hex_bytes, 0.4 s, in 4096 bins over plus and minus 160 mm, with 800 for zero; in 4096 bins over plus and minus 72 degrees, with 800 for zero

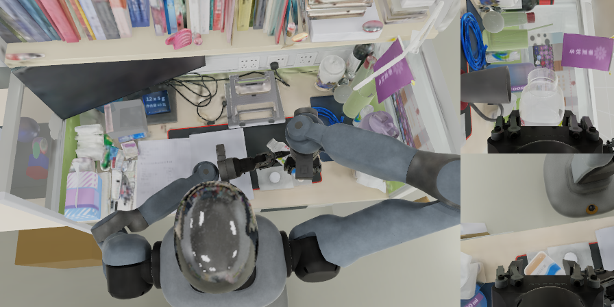R 217 1064 320, 15 99 -4, -98 15 9, 64. L 191 1136 409, 97 -10 21, -8 -99 -9, 57. Camera 1299, -1 94 34, 100 1 0

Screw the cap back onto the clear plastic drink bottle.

7E78438867F38027E16148187DE3A684C813A46D5D
